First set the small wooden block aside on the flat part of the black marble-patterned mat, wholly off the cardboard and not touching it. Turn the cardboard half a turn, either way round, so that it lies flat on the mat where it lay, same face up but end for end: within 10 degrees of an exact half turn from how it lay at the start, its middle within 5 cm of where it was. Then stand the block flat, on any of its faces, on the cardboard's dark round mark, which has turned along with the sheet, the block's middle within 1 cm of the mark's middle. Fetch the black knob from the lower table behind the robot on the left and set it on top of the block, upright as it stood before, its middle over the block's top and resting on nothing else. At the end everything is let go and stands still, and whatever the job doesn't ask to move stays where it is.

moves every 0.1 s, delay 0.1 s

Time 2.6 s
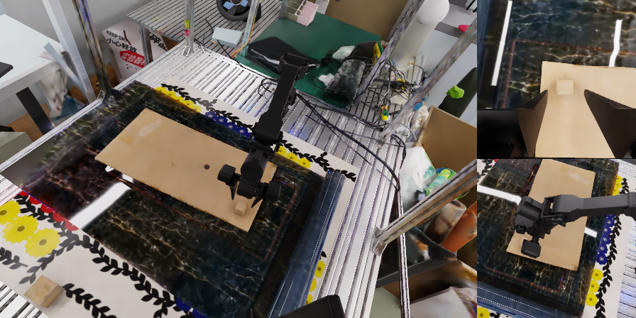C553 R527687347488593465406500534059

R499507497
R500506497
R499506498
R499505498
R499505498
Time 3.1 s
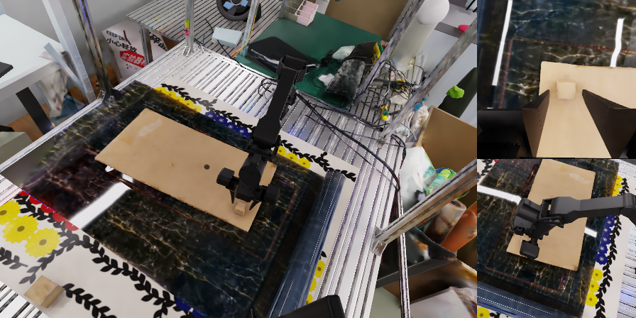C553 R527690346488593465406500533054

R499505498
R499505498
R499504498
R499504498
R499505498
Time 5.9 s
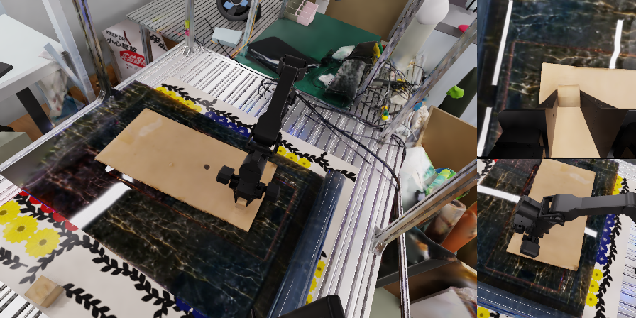C553 R524687346487593466406500535026

R439499519500514500490
R422499529500518500490
R409499542500522500490
R402500556500525500490
R399500570500526500490
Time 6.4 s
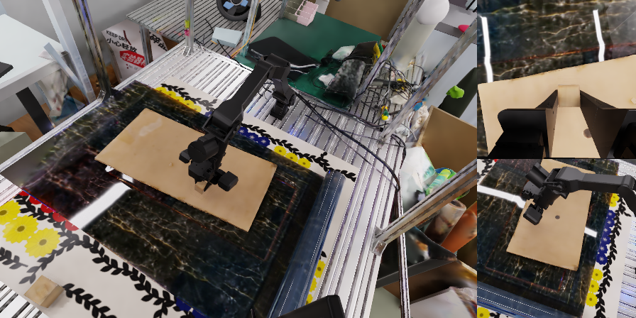C553 R484687364477593472423500564026

R400500585500528500490
R406501599500528500490
R416501610499529500490
R428502617499528500490
R442502620500528500490
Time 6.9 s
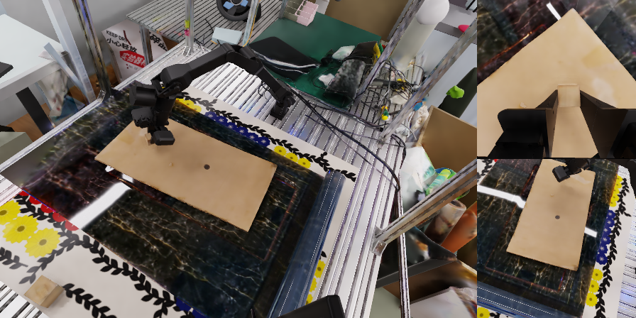C553 R443688409467593485458500591026

R457502617500525500490
R470502610500523500490
R481501598500520500490
R490501582500516500490
R496501559500512500490
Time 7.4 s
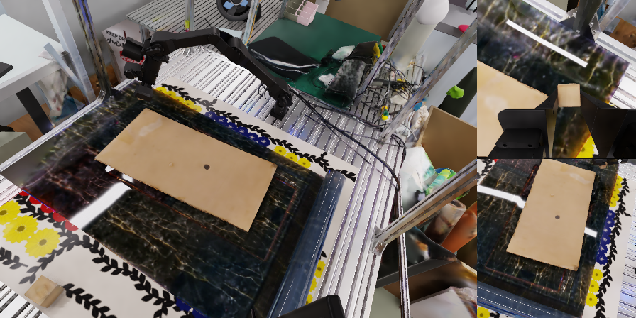C553 R426689467464593500501500600026

R498500534500507500490
R499500512
hold
hold
hold
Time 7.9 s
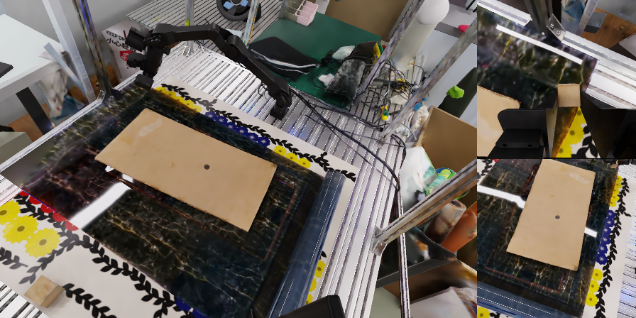C553 R425689476464593502507500600026

hold
R500501500
R500503500
R500505500
R500504500
R500505500
R500505500
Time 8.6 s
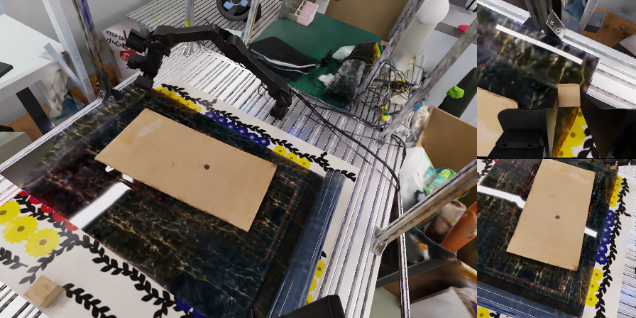C553 R426691476464593502507500600026

R500505500
R500505500
R500504500
R500503500
R500503500
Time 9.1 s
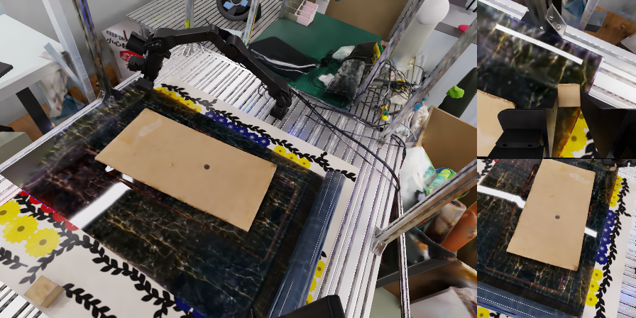C553 R426693476464593502507500600026

R500503500
R500504500
R500504500
R500504500
R500503500
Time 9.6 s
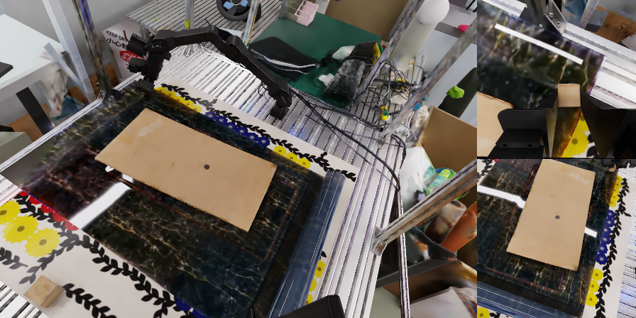C553 R426695476464593502507500600026

R500504500
R500504500
R500504500
R500504500
R500504500
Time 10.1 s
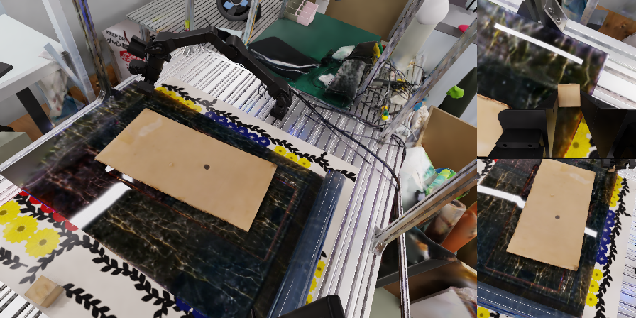C553 R426697476464593502507500600026

R500503500
R501505500
R500500500
R500500500
hold
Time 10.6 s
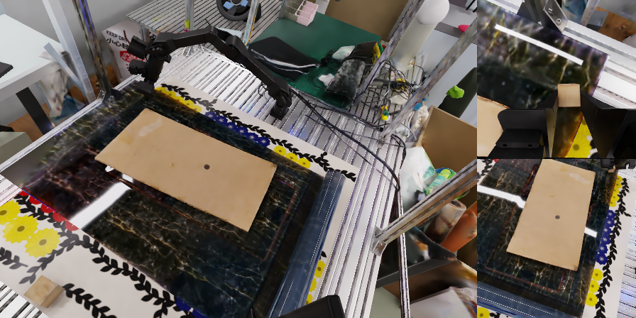C553 R425697476464593502507500600026

hold
hold
R501502500500500500526
R501502500500500500526
R500501499500500500518
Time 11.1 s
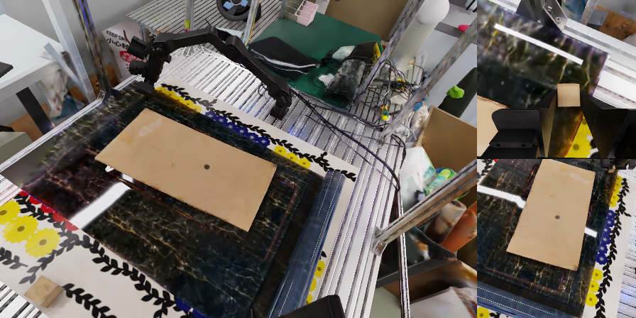C553 R426698476464593502507500600053

R499498500
R499497500
hold
hold
hold
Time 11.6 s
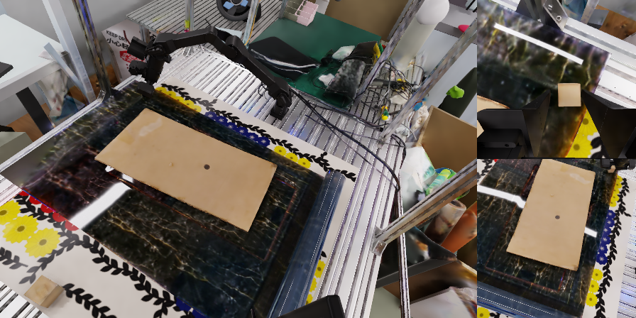C553 R426698476464593502507500600052

R501485500
R502470500
R507461499500500501460
R513464499500500501460
R510480500500500500462
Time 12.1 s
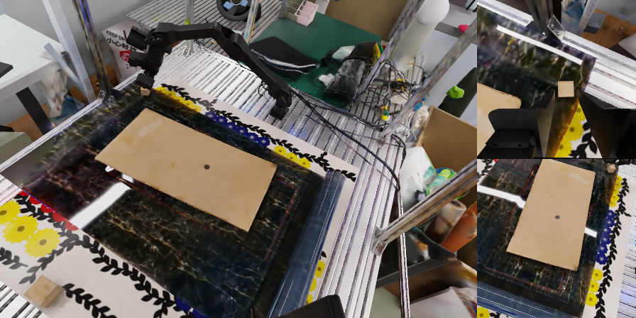C553 R428684476463593502507500600015

R504494501500500499484
hold
hold
hold
hold
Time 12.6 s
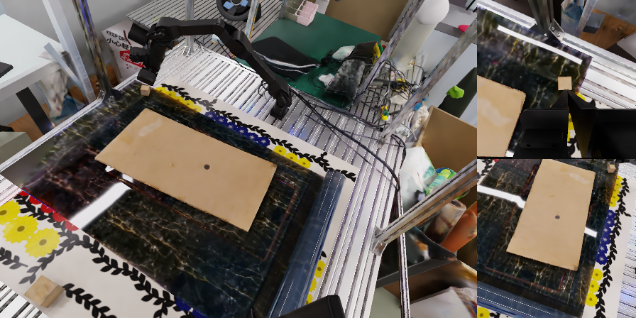C553 R429683476464593502507500600000

R494503489500498502500
R483511460500492506500
R474521425500485510500
R474527404499482511500
R482523408499483511500
R491516436499489508500
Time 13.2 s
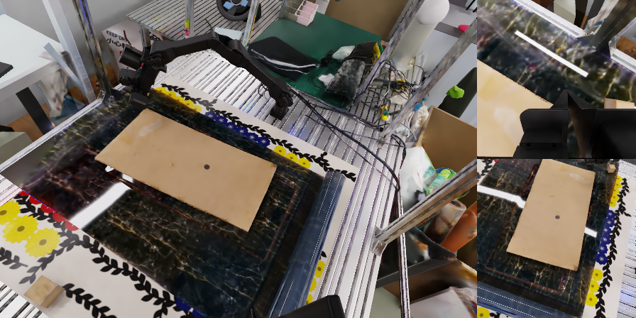C553 R419692441451587492484500599000

R497506474500495503500
R499502497
R500500502
hold
hold
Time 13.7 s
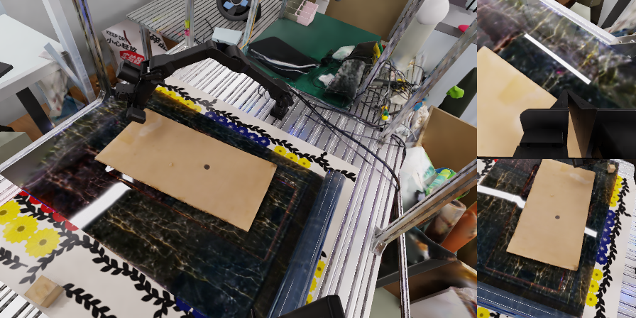C553 R418694435449585489480500598000

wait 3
R500502500
R500504500
R500504500
R500504500
R500504500
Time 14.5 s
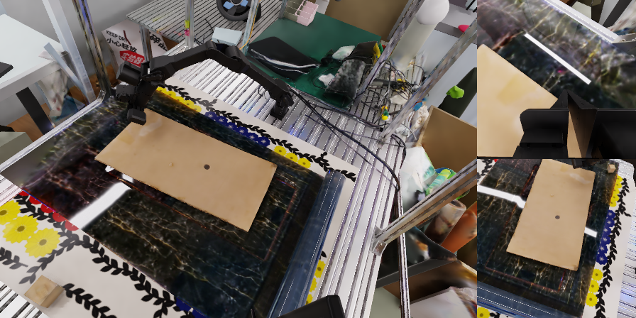C553 R419695435449585489480500598000

R500504500
R500505500
R500504500
R500503500
R500504500
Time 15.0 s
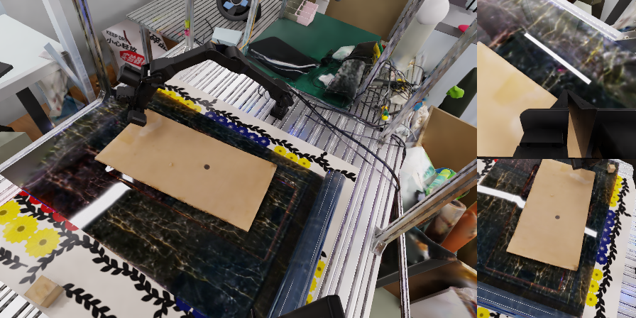C553 R418697435449585489480500598000

R500505500
R500504500
R500503500
R500504500
R500500500
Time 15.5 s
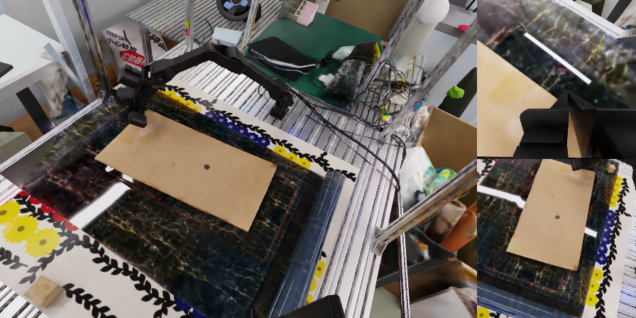C553 R418698435449585489480500598000

R500500500
hold
hold
R505500498500499497500
R511499495501499494500
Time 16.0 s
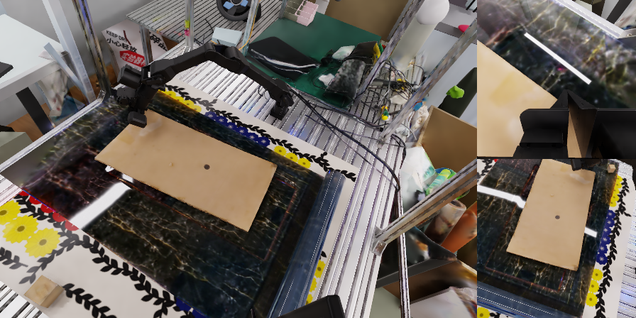C553 R419698435450586489480500598000

R513499499501500494500
R513500504501500495500
R514500507501500496500
R514501508501501496500
R514500507501501496500
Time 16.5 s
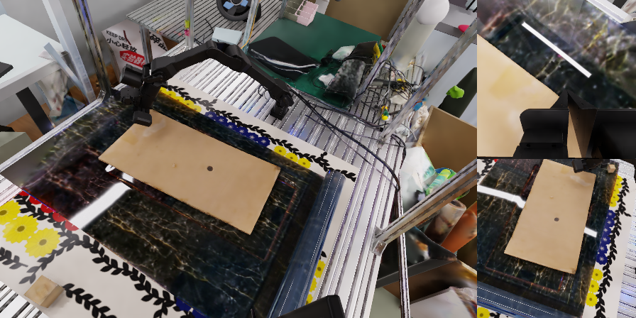C553 R426698436458590491480500598000

R509500504501501497500
R509500504501500497500
R511500505500501497500
R514501506500501496500
R514501507501501496500
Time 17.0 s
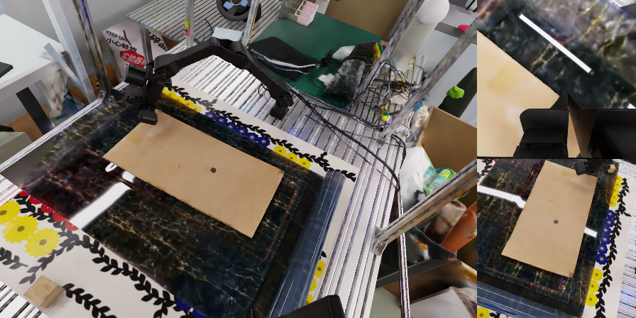C553 R431698439463593493480500598000

R515500506501500496500
R512500505501500497500
R511501505501501497500
R512500504501501497500
R514500505500501496500
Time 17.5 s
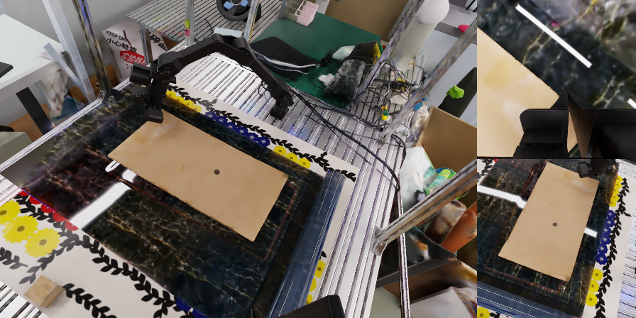C553 R438698441468595494481500598000

R513501505500500496500
R511501504500500497500
R510500504501500498500
R509500503501500498500
R502484504500501499500
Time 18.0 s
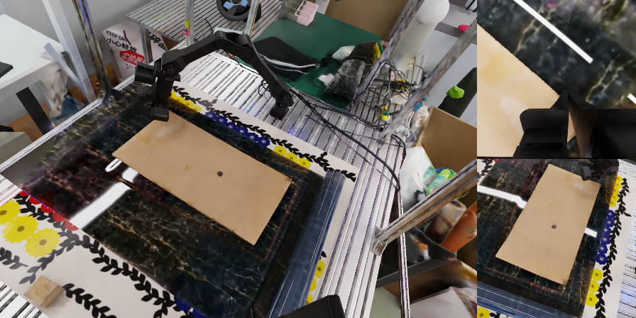C553 R443698443473596495482500598000

R496469504
R495475503
R498491501
hold
hold
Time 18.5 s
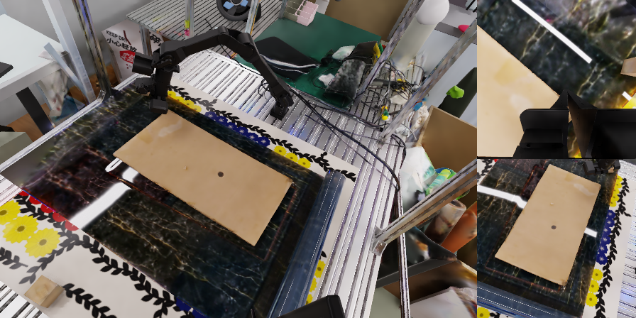C553 R442691444473596495483500599000

hold
hold
R497500489500499502500
R492501461499493506500
R490502424498485509500
R493502391496479512500
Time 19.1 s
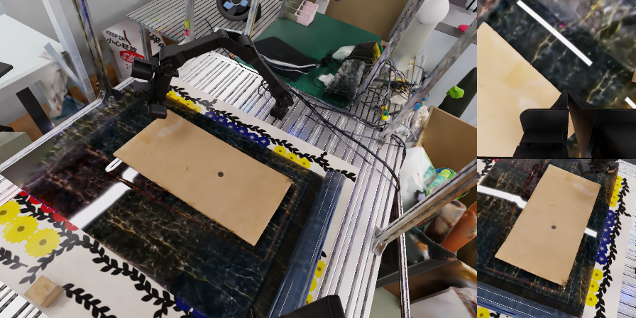C553 R439691430467594491473500596000

R503502372495476513500
R516501367493475514500
R528501378493477512500
R531501402493482509500
R523500440496489505500
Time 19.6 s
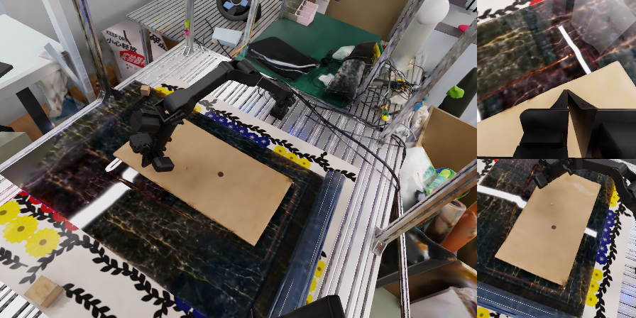C553 R448693369457584466437500578000

R509500476498496502500
R500500497
R499500502
hold
hold
